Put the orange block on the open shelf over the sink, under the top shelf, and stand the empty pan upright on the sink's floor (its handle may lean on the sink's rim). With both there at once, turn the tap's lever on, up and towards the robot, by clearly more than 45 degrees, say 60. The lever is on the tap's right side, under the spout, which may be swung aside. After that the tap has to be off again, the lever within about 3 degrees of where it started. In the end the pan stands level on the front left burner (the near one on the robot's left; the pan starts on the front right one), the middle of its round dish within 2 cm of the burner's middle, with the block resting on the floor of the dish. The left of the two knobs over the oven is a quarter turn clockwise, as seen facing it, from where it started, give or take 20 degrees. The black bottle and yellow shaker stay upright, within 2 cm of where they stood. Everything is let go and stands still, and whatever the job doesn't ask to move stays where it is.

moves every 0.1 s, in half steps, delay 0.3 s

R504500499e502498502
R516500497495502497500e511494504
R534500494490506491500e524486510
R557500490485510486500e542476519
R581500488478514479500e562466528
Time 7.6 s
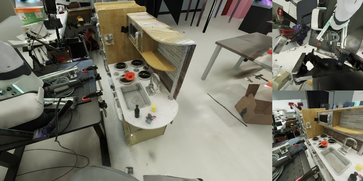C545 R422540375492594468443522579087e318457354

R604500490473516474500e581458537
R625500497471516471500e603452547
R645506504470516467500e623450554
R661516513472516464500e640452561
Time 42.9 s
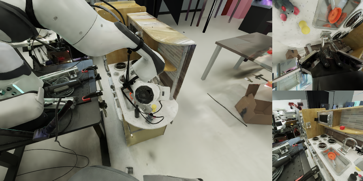C545 R534635388527564571436456564023e433511339

R553508550
R549510548
R529520538497502505524
R510530525497502505524
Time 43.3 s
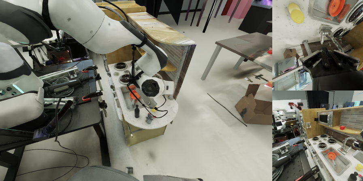C545 R541634398528563572436456563007e435515345

R484548503495502505521
R469558485494502503512
R470552477494504503500
R480548487
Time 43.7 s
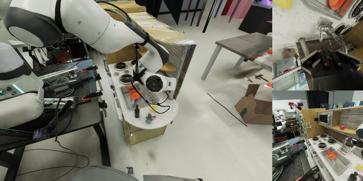C545 R544635405528562573436455562023e437519350

R490538500
R500530510
R506522511
R512520510
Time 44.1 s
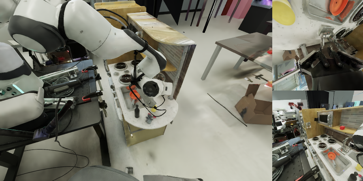C545 R540643404527563573437454563031e437523349

R514518510
R515518508
R515518508
R515520508
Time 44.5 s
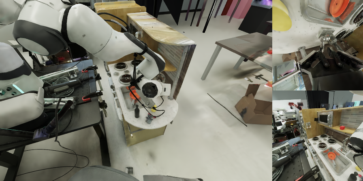C545 R539646406526564573437454563031e437525350

R515520508
R513516504
R512512500
R510508496
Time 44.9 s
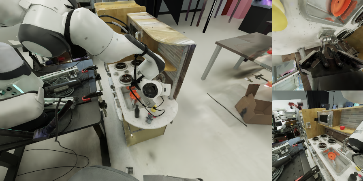C545 R540648408526563573437454563031e438528352

R509506494
R509504492
R507504495
R506504497
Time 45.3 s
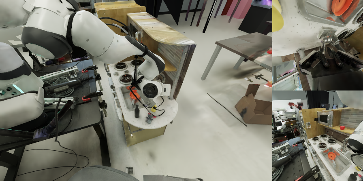C545 R541649409527563573437454563031e438529353

hold
hold
hold
hold
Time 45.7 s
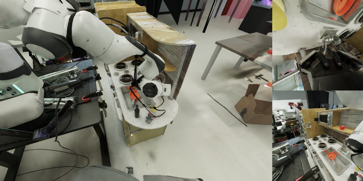C545 R542650408528564571437456564031e438529353

hold
hold
R500498498500500500468
R498498498500500500468
